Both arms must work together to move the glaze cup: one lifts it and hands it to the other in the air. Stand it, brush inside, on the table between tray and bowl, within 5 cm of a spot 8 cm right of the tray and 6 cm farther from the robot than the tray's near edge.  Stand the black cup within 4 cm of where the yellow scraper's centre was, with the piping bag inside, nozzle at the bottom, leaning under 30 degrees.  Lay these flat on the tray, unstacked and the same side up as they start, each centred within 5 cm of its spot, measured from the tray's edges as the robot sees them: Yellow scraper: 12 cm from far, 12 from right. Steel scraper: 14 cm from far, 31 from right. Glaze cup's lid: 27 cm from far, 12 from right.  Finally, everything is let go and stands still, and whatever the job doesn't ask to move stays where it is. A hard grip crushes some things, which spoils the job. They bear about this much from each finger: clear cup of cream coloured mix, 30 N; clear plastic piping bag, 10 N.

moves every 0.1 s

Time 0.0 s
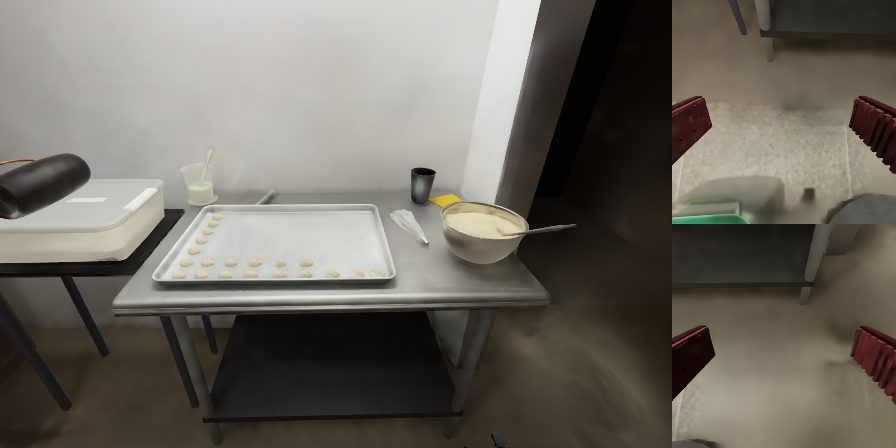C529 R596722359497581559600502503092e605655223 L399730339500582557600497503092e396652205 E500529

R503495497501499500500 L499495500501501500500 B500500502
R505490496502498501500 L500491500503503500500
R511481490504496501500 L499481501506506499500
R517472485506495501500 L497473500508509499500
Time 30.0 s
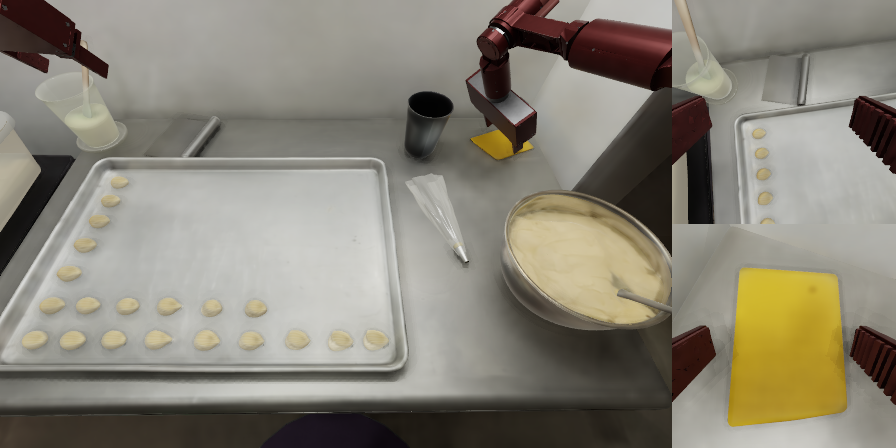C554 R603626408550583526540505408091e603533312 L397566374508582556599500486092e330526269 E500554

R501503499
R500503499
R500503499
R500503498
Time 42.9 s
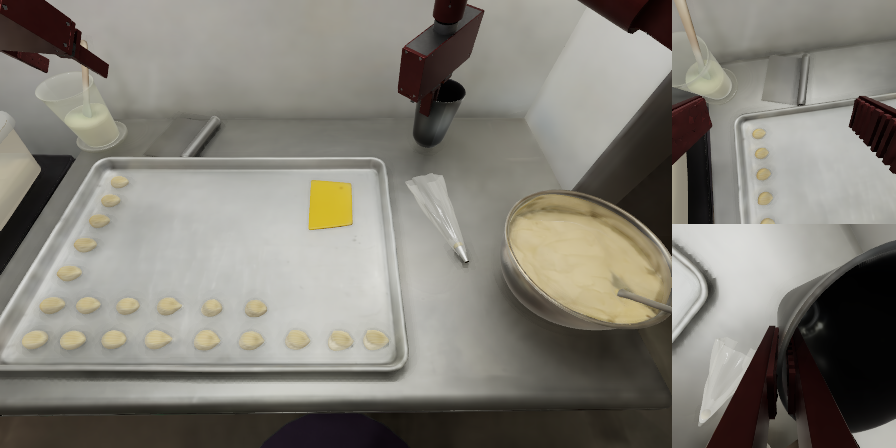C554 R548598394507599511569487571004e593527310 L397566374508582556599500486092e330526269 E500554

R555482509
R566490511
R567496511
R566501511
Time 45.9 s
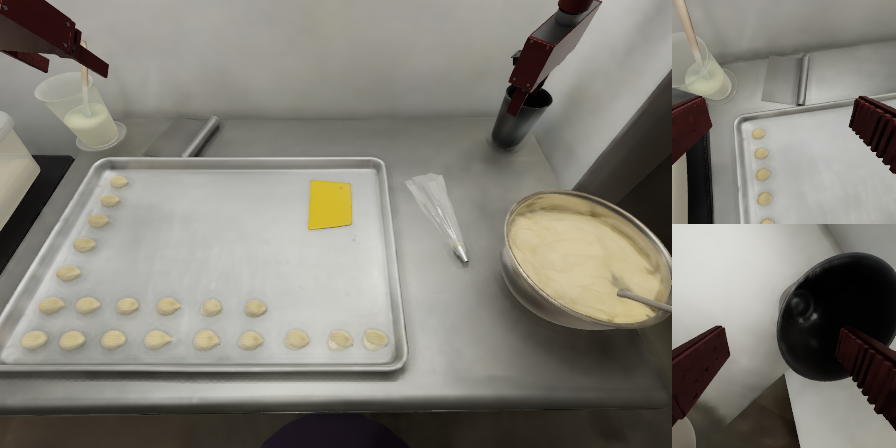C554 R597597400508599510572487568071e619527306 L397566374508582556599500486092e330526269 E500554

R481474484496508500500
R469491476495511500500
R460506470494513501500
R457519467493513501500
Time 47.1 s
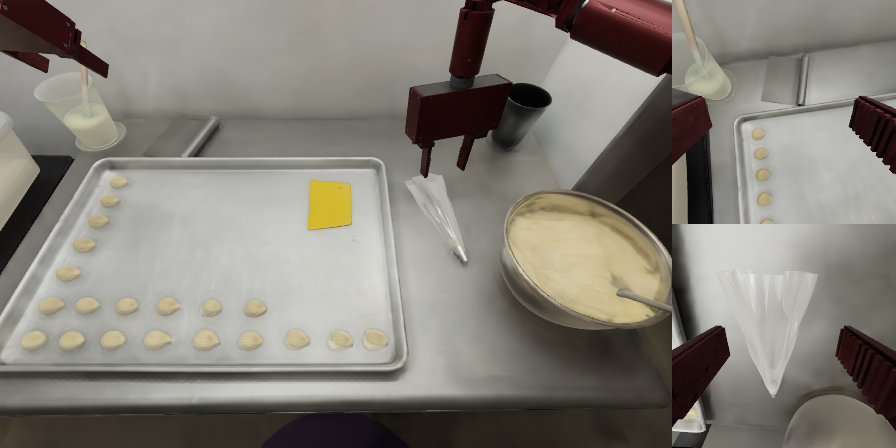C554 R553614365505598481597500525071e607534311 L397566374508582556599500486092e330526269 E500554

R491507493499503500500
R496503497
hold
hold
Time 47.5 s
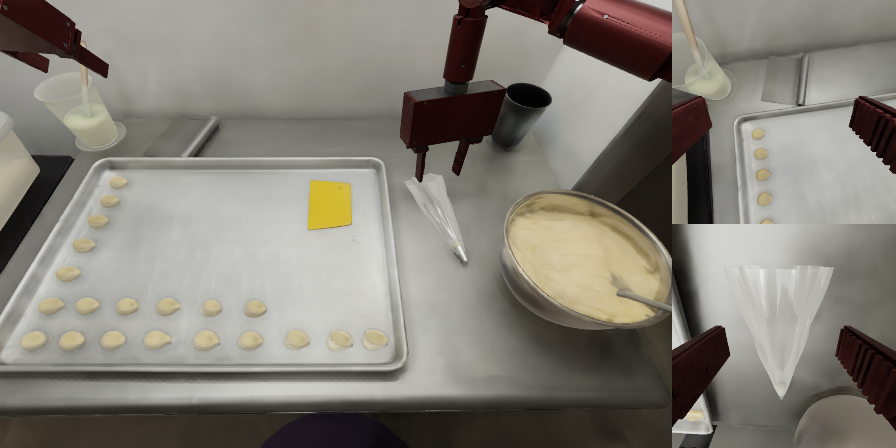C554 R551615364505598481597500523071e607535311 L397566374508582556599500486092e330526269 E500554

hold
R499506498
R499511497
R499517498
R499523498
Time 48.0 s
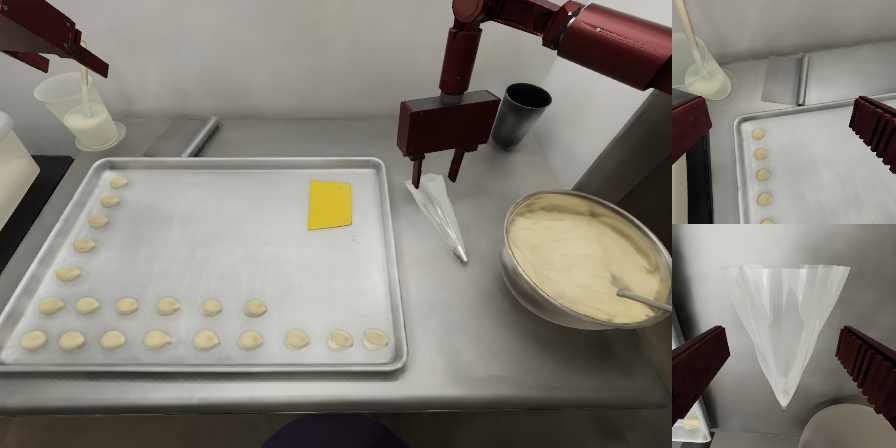C554 R550621363504598481597500523071e607538311 L397566374508582556599500486092e330526269 E500554

R500523498
R500521499
R500516500
R500511500
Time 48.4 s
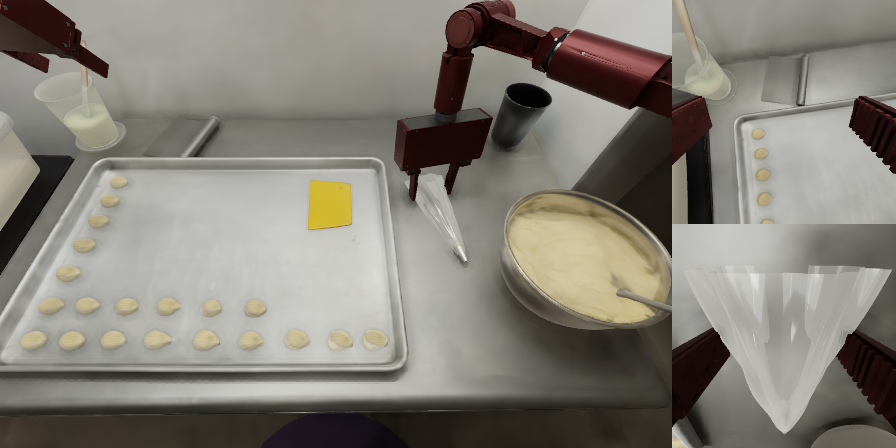C554 R550629363504598480597500523071e607541312 L397566374508582556599500486092e330526269 E500554

R500505500
hold
hold
hold
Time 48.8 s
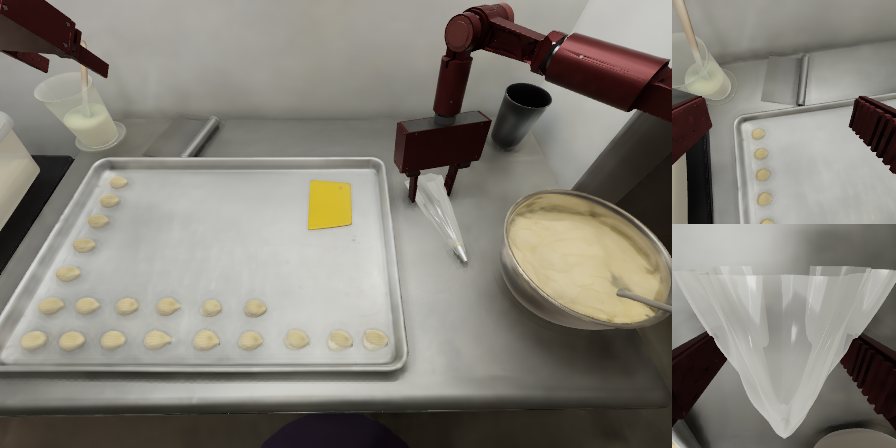C554 R550630363504598480597500523071e607542312 L397566374508582556599500486092e330526269 E500554

R500500500500500500479
R500500500500500500479
R501500500500500500493
hold
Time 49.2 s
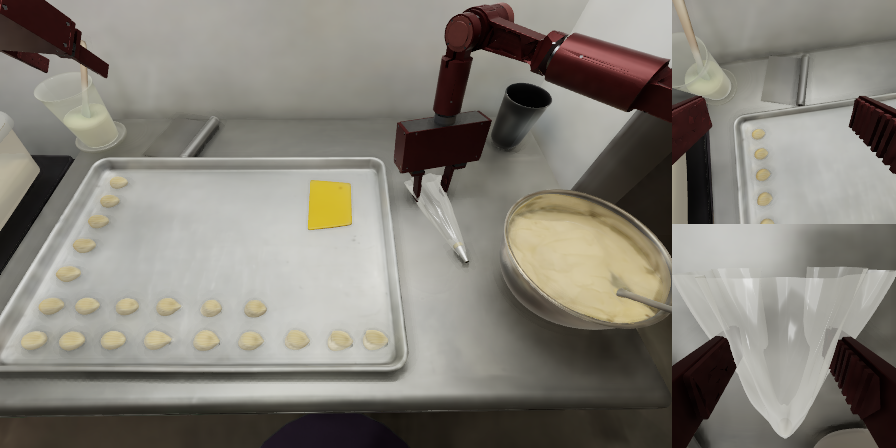C554 R550630363504598480597500523053e608542312 L397566374508582556599500486092e330526269 E500554

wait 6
R501493500
R502486500
R504470502505501500500
R505456503510502501500
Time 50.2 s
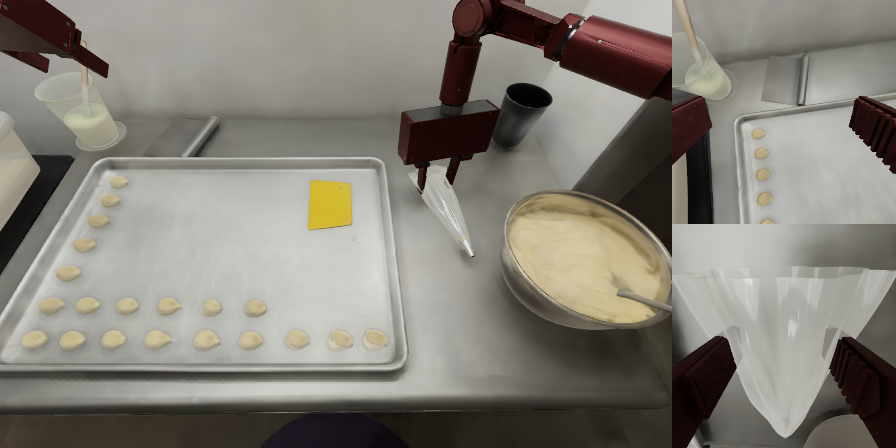C554 R551621363505599485598499522053e611536310 L397566374508582556599500486092e330526269 E500554

R507444505515503501500
R508436507519504501500
R508433508521503501500
R509433508521503501500
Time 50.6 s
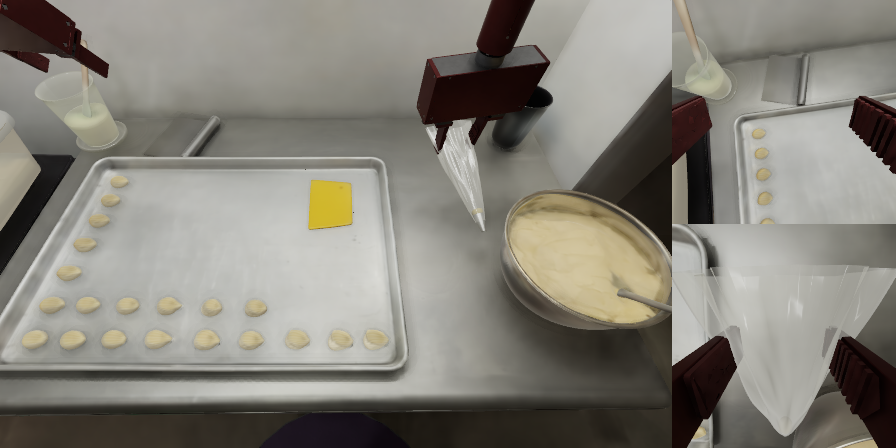C554 R554595366503599513599495516053e624519301 L397566374508582556599500486092e330526269 E500554

R510435508522504501500
R511435509522504501500
R514435513523504501500
R518438517524504501500
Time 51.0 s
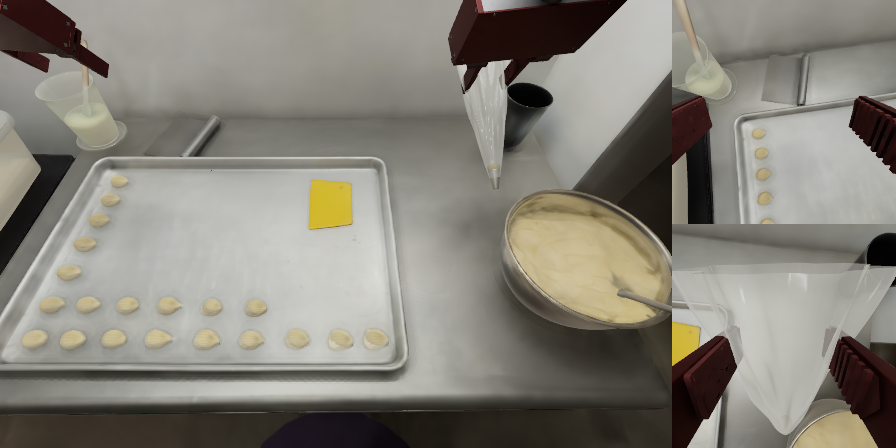C554 R559567371503589545600493507053e634505289 L397566374508582556599500486092e330526269 E500554

R528446524526504501500
R535452531527505502500e529485468
R543472538525505501500e529496474
R547488543523504501500
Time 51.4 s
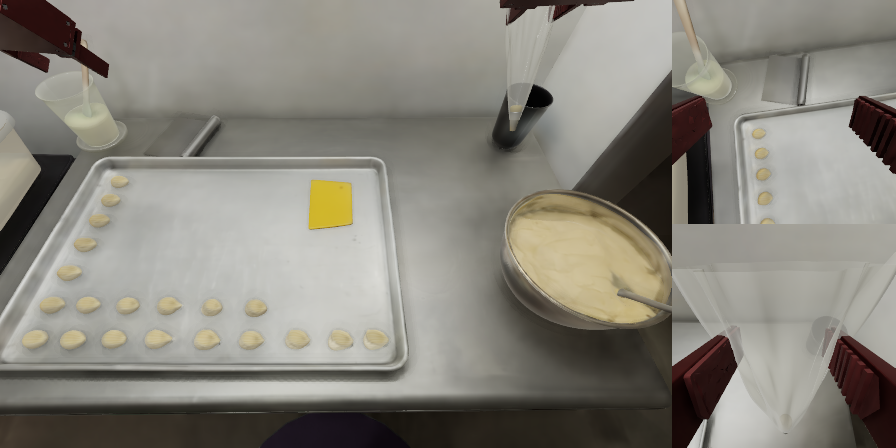C554 R575550386505565576600494498052e645501278 L397566374508582556599500486092e330526269 E500554

R549497545521504501500
R550501544520504501500
R545503539519503500500
R542504535517503500500
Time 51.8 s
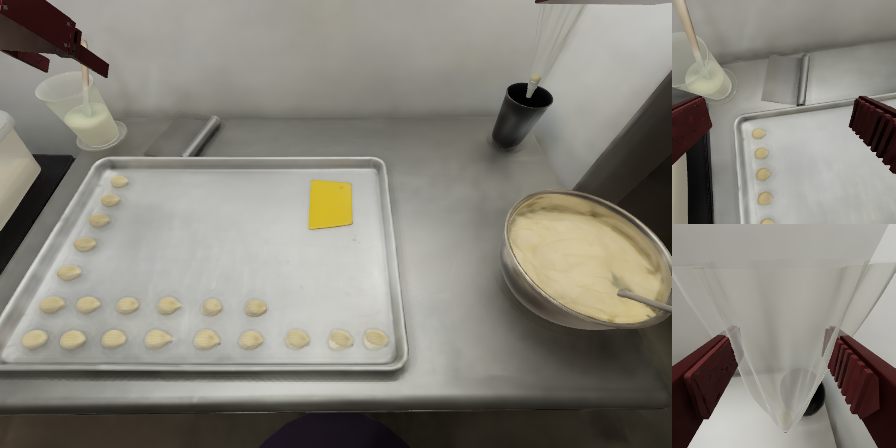C554 R595550404509540591600498491052e655508275 L397566374508582556599500486092e330526269 E500554

R534504528513503501500
R527503523510502500500
R517503515507501500500
R510502508504501500500
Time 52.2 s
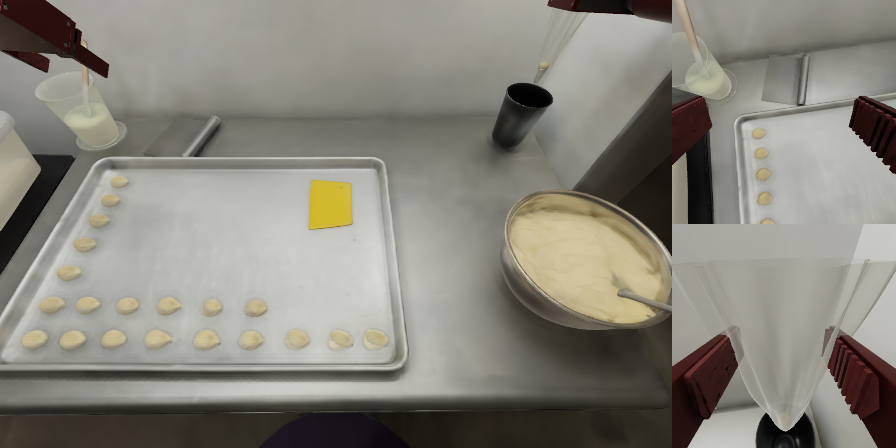C554 R604552413512527596599500488052e658514276 L397566374508582556599500486092e330526269 E500554

R505501504
hold
hold
hold
R500506499
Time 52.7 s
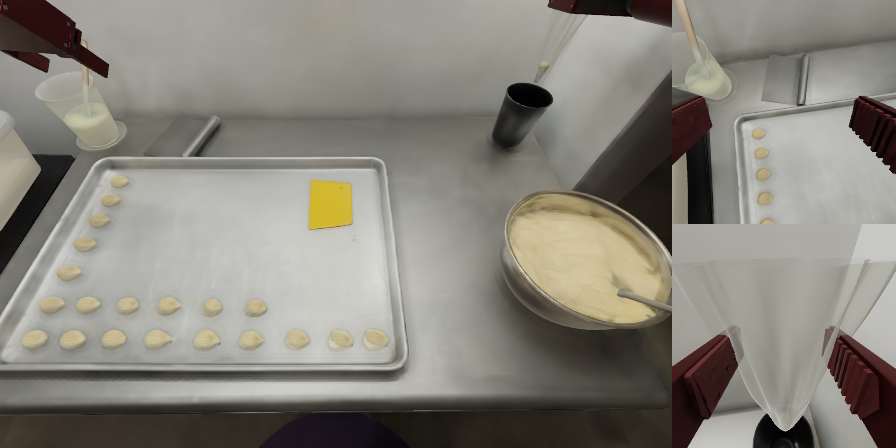C554 R605552413512526596599500488052e658515276 L397566374508582556599500486092e330526269 E500554

R500513498
R498525496
R498536496
R499542497
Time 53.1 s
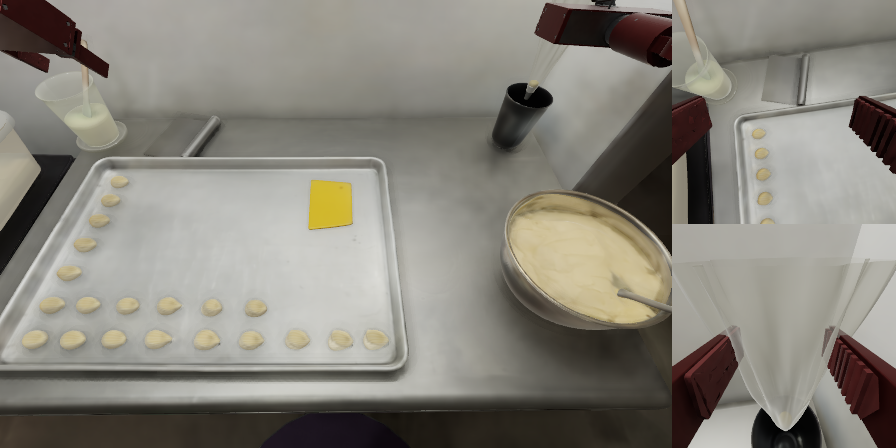C554 R604564412512526596599500488052e659519278 L397566374508582556599500486092e330526269 E500554

R499544498
R500544499
R500543500
R500535500
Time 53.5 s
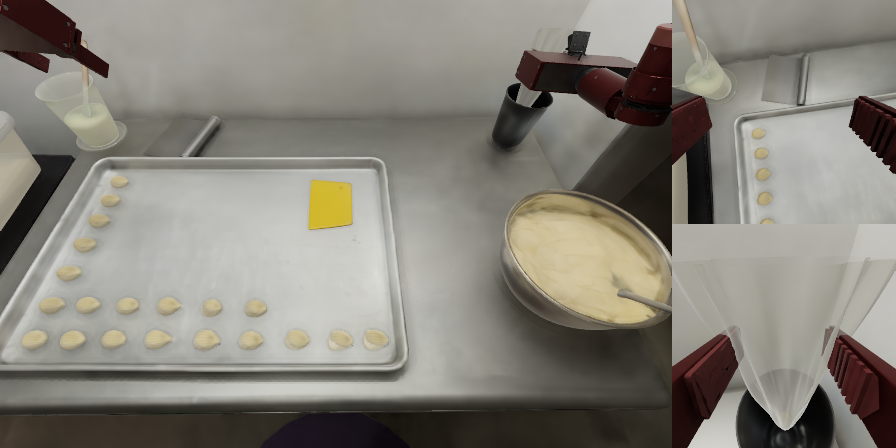C554 R605581412512526596599500488052e659527282 L397566374508582556599500486092e330526269 E500554

R500527499
R500518499
R500512500
R500506500
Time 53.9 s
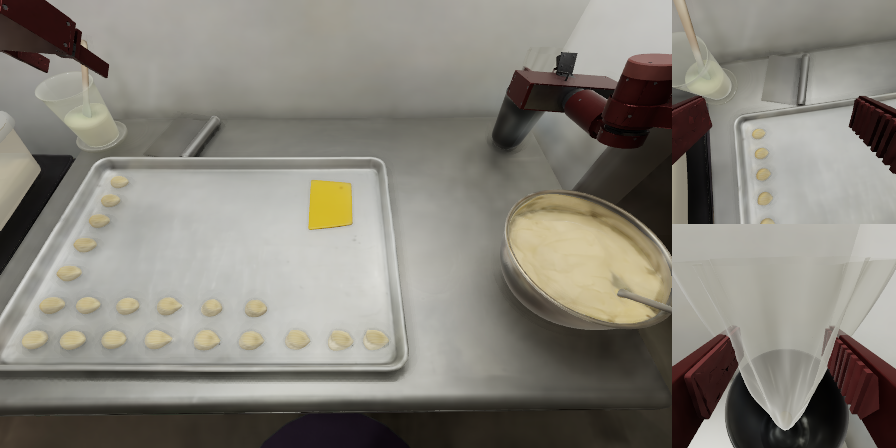C554 R604589411512526596599500488052e658530284 L397566374508582556599500486092e330526269 E500554

hold
hold
hold
R500500500500500500536 L502506503499501500464
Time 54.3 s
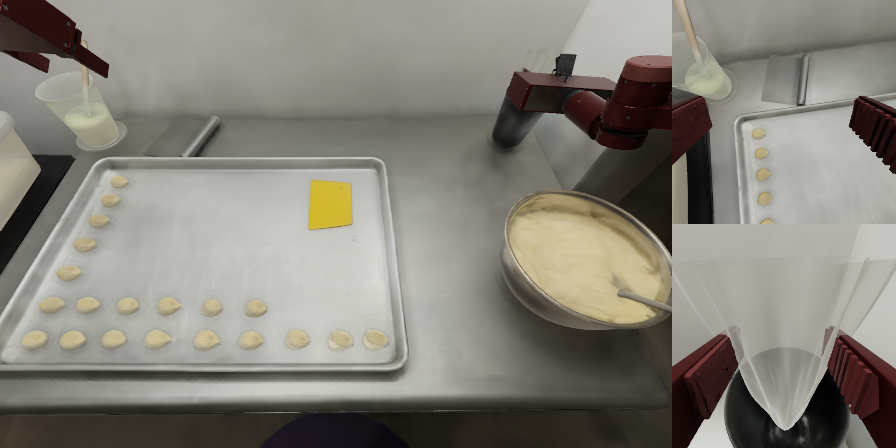C554 R604589411512526596599500488063e658530284 L398566374508582556599500486081e331526269 E500554

R500500500500500500535 L504511506498501501464
R500500500500500500514 L510524514495502501486
L514536522494503501500
R500498495499500500500 L518548527492503502500
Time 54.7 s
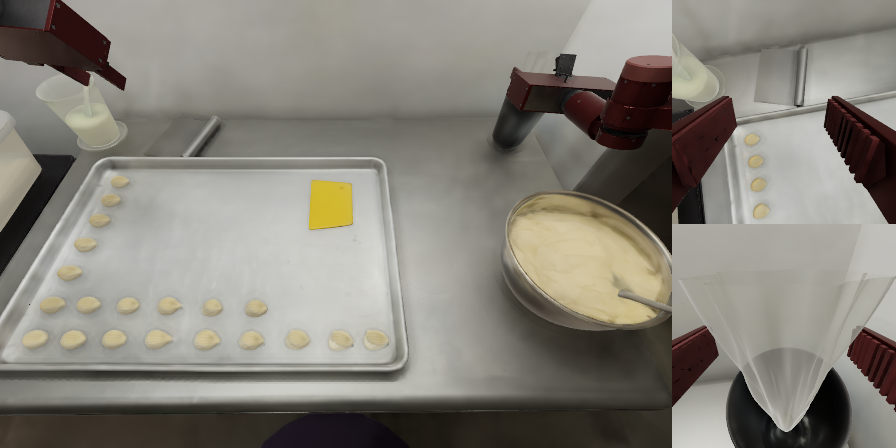C554 R604589411512526596599500488087e658530284 L401575380509585551599500483058e334526275 E500554

R499496489498500500500 L521553530491503502500
R498491477494500501500 L520553531491503502500
R497487468491500501500 L522554531491504502500
R497478469489500502500 L520549528492503502500
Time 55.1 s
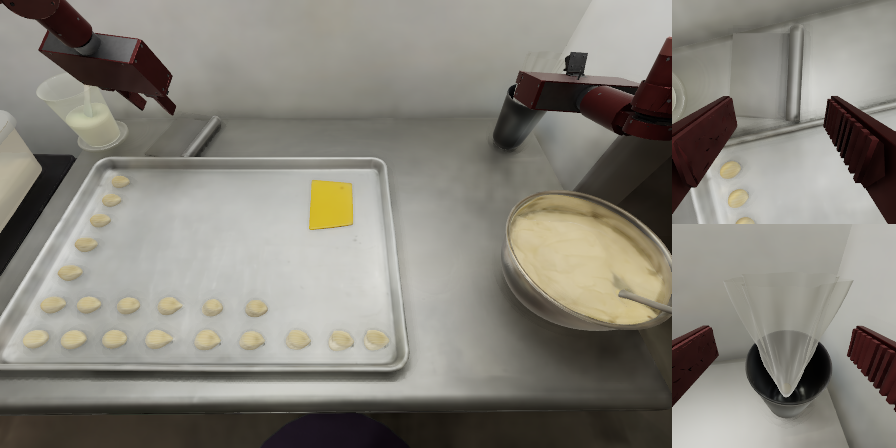C554 R603585401511537592599499488087e661524278 L410600395508592538597501477058e351529293 E500554

R498469472487500502500 L519546525492503502500
R498470479489501502500 L514536521494502501500
R498473485491501502500 L513530516495501501500
R499482491494500501500 L508520510496501501500
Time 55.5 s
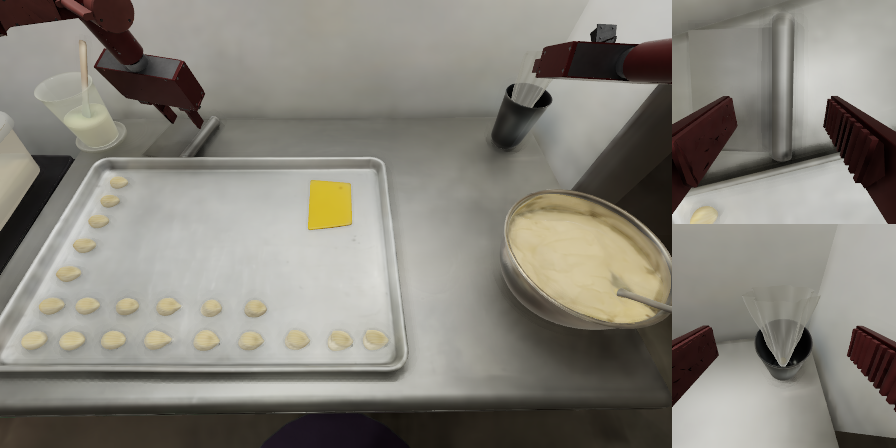C554 R602574392511551585599499488087e662515271 L416614404507595530597501474058e364535303 E500554

R500489495496500501500 L505511505
R500495498 L502505502
hold
hold
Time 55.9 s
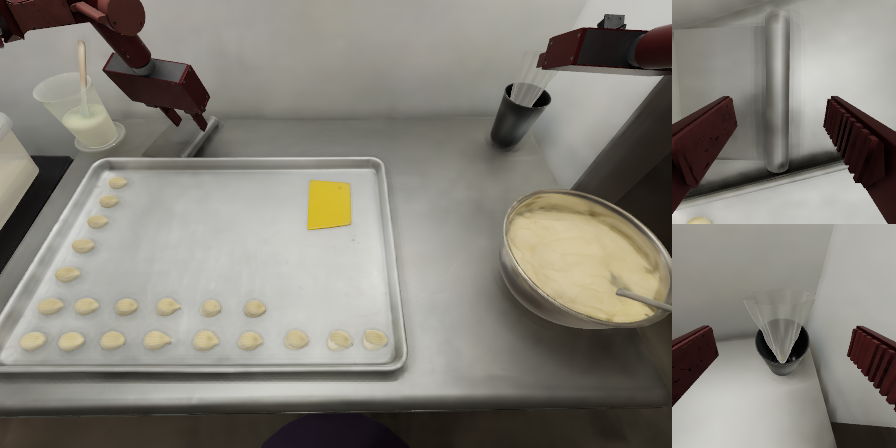C554 R602572391511554584599500488087e663514270 L417616404507596529597501474058e367536304 E500554

hold
L500506501500501500489
L499511501500501500489
L499518502
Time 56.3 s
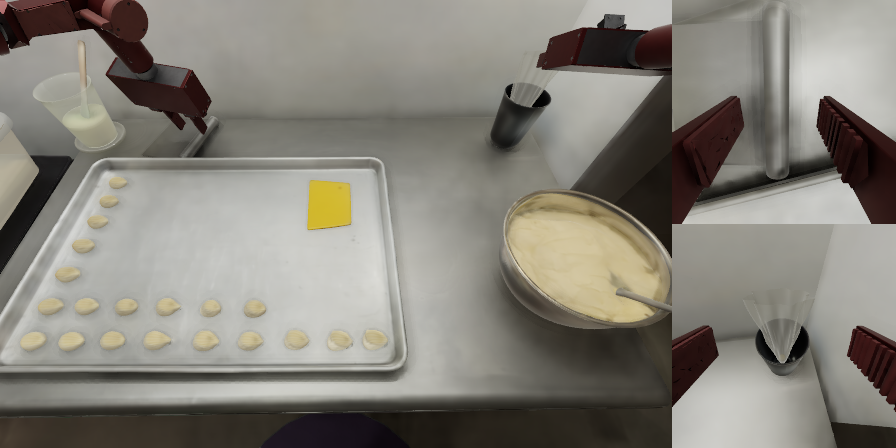C554 R602572391511554584599500488087e663514270 L417619405507596528596500473048e367538305 E500554

L499522504
L500522504
L501520505
L501514504
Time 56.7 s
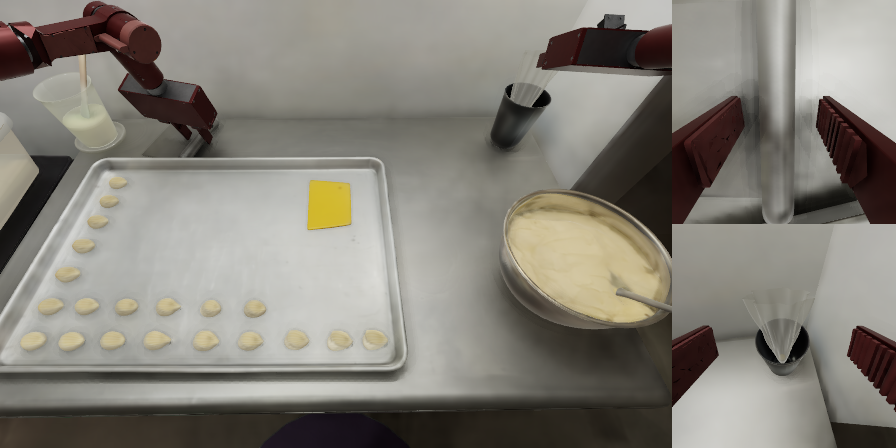C554 R602572391511554584599500488087e663514270 L417628407507596528596500473047e369542306 E500554

L501510502
L500504501
hold
hold
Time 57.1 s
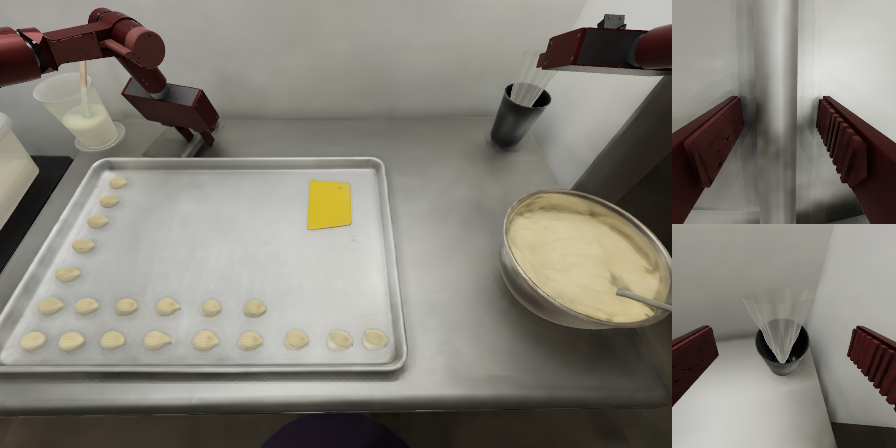C554 R602572391511554584599500488087e663514270 L417630407507596528596500473047e369543307 E500554

hold
L500500500500500500465
L500500500500500500465
L500500500500500500486
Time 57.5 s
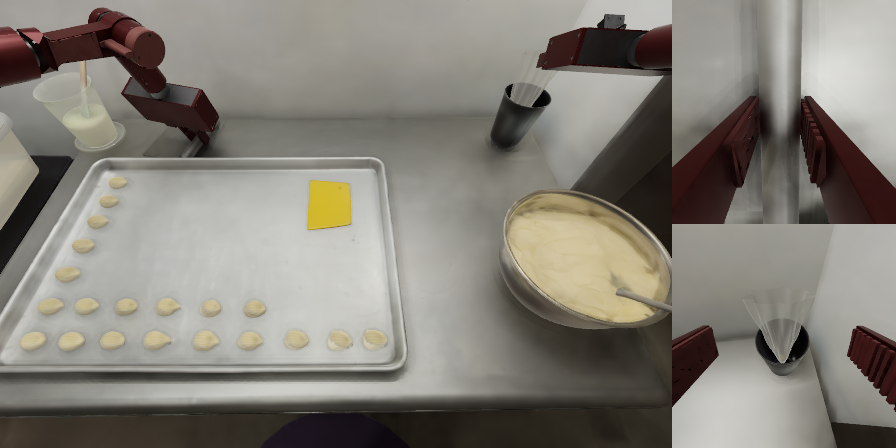C554 R602572391511554584599500488087e663514270 L417630407507596528596500473024e369543307 E500554

L500500500500500500489
L500500500500500500489
L500500500500500500489
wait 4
L500499502500496500490
L499498503500492500490
L500498505500487500490
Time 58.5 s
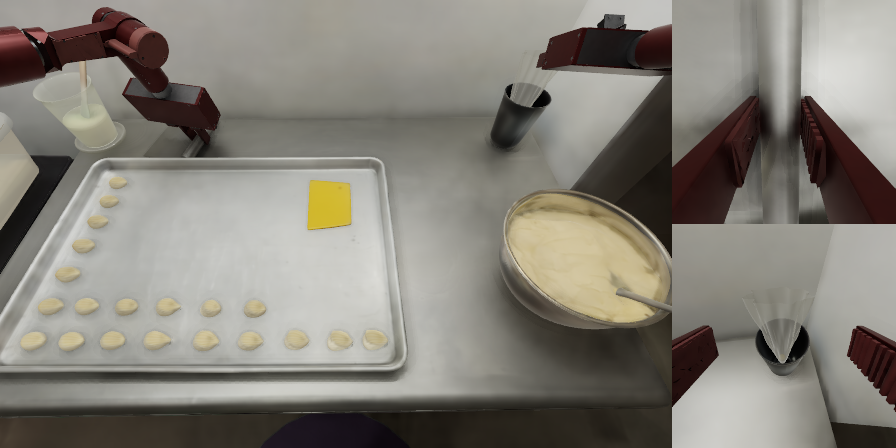C554 R602572391511554584599500488087e663514270 L417630408505596529598500482024e371542307 E500554

L500497508500483500490
L500493507500487500490
L500489504500491500490
L500480502500496500490
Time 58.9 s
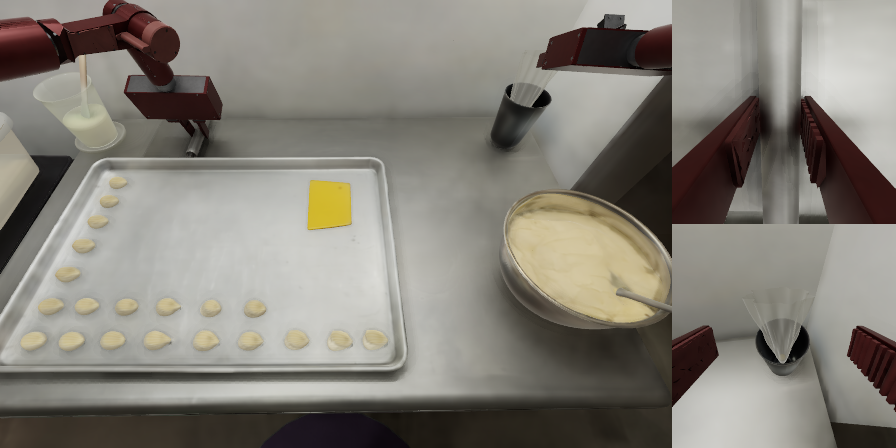C554 R602572391511554584599500488087e663514270 L417627410500596529600501499024e376540309 E500554

L500473501
L505471496
L509474490
L516476480
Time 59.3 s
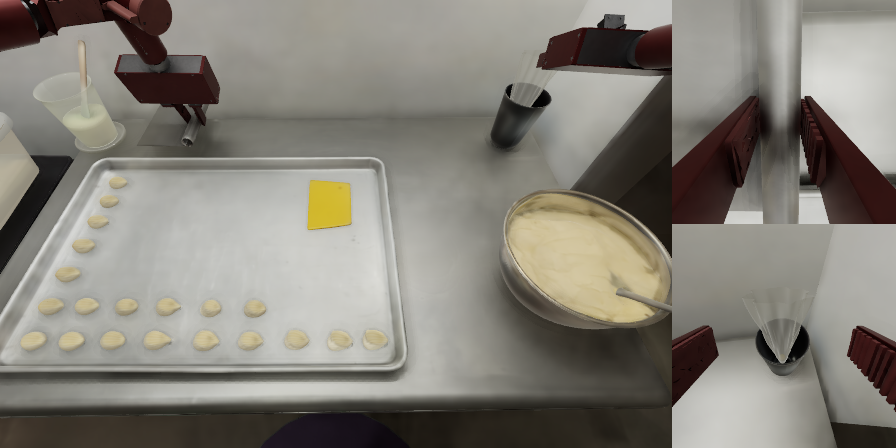C554 R602572391511554584599500488087e663514270 L420616407500596529600500500024e375534307 E500554

L522478472
L532486461
L539491453
L540497450
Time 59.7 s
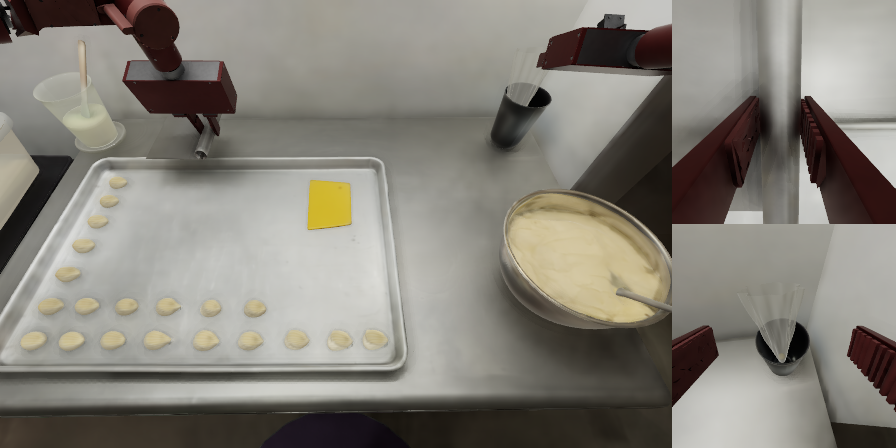C554 R602572391511554584599500488087e663514270 L434611389500596529600500500024e372527304 E500554

L541500449
L543505448
L541506450
L538511454
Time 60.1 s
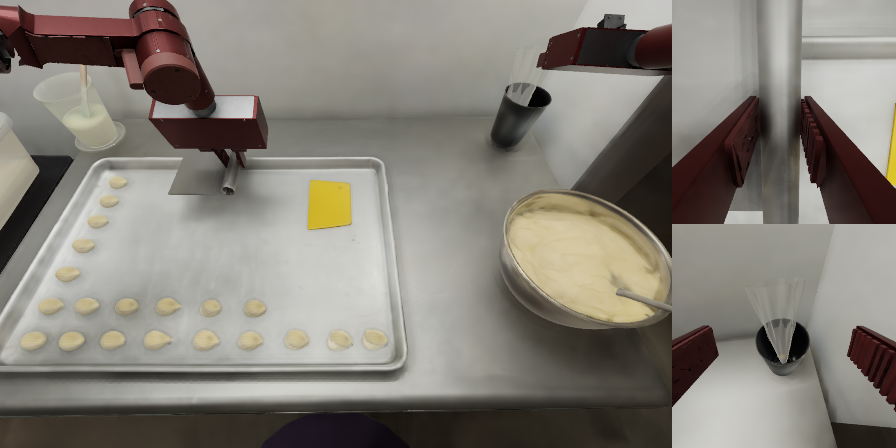C554 R602572391511554584599500488087e663514270 L452613367499596528600501501024e374522303 E500554

L535515458
L527522468
L519528478
L510527486
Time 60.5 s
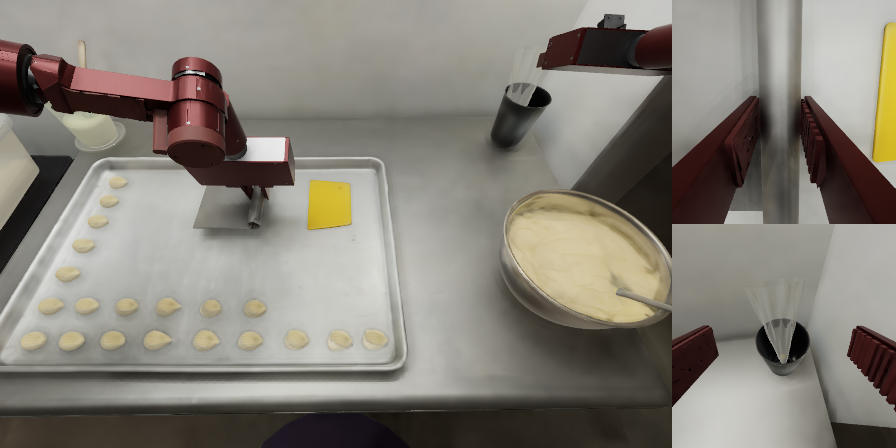C554 R602572391511554584599500488087e663514270 L462622355500596529600501500024e380523306 E500554

L504523493
L502516497
L501512499
L500506500
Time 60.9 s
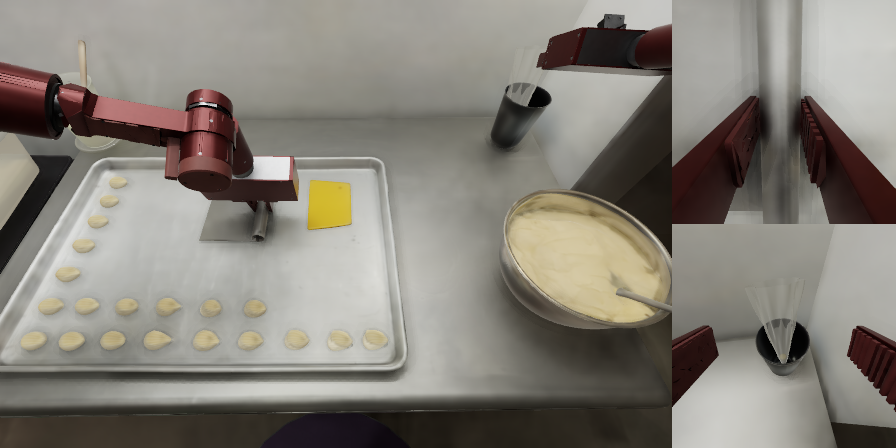C554 R602572391511554584599500488087e663514270 L463629354499596529600501500024e381526307 E500554

hold
hold
hold
L500500501500499500521
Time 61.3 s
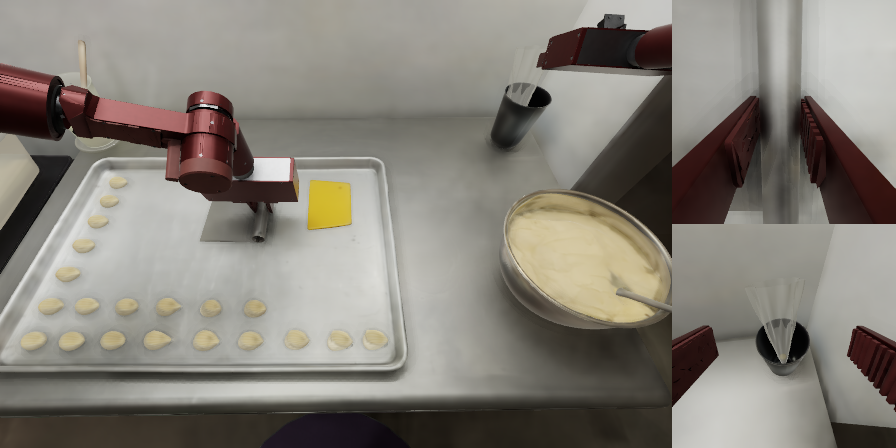C554 R602572391511554584599500488087e663514270 L463629354499596529600501500030e381526307 E500554

L500500500500500500521
L500500500500500500507
hold
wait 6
L500492500
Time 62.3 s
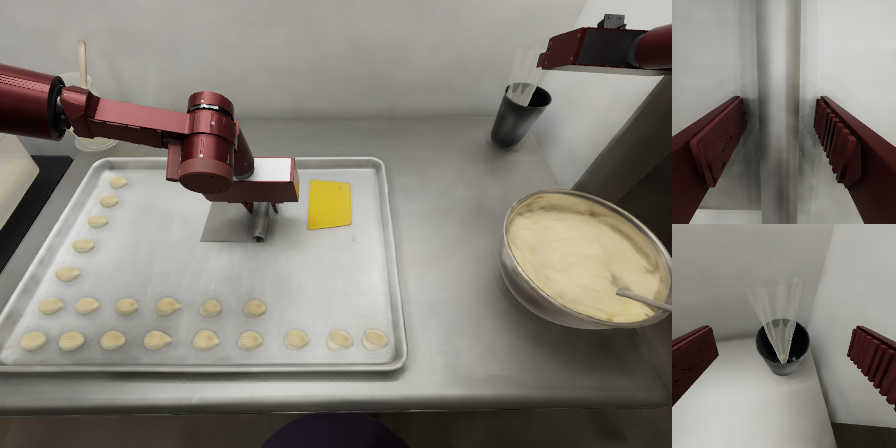C554 R602572391511554584599500488087e663514270 L463629354499596529600501500044e381526307 E500554

L500485500
L495470502502501499500
L489456505503502499500
L483446509503503498500
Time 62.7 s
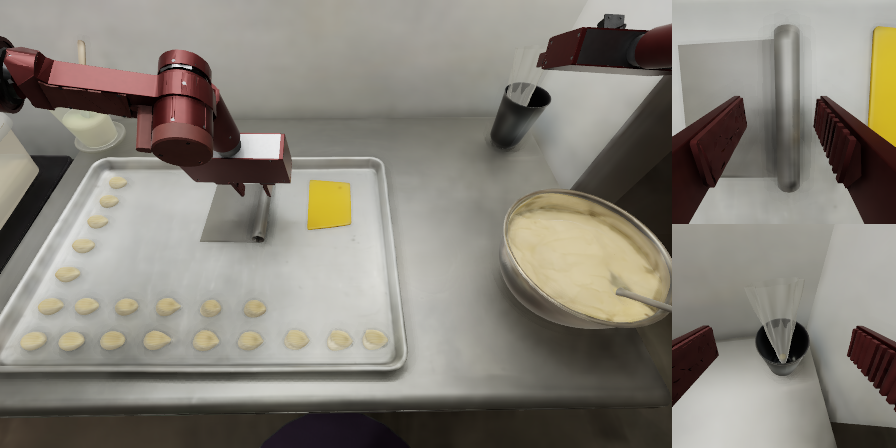C554 R602572391511554584599500488087e663514270 L460614355501595532600499498044e375520303 E500554

L478441511504503497500
L469443515506503497500
L464449518506503497500
L454459522506503497500
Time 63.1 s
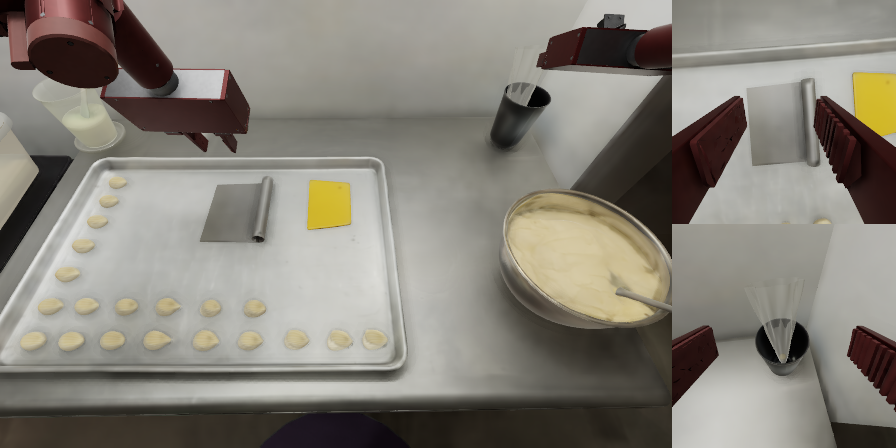C554 R602572391511554584599500488087e663514270 L447592362507592539600496491044e360516293 E500554

L447470524506504497500
L442480526505504496500e454522474
L441487527505503496500
L439493527505502497500
